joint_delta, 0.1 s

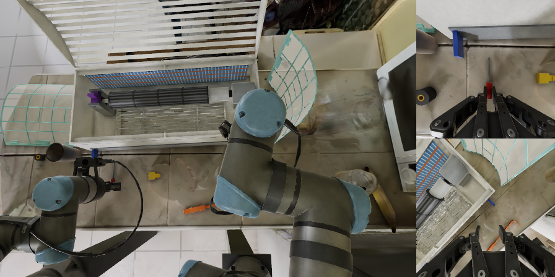R joints 74 -102 120 -107 -88 27, 406 -276 204, 0 0 -100, -68 -74 0, 47. L joints -92 -84 -149 -33 91 -4, 306 165 24, 8 0 -100, 4 -100 0, 15. Camera 295 -217 852, 21 4 -98, 0 -100 -5

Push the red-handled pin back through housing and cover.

R500500500500500500501 L500578546372502500485
